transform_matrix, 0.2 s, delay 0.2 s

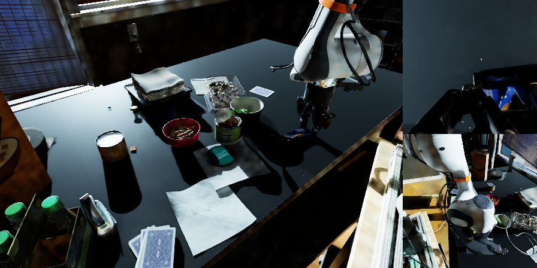R 310 -205 14, -1 0 -100, -82 57 1, 43. Camera 207 500 484, 49 -63 -60, -81 -59 -4
matrix: -0.571 -0.821 -0.011 0.310 -0.821 0.571 0.001 -0.205 0.005 0.010 -1.000 0.014; gripper: 0.043

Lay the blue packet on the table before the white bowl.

matrix: -0.561 -0.828 0.002 0.324 -0.828 0.561 0.000 -0.215 -0.001 -0.001 -1.000 0.015; gripper: 0.004
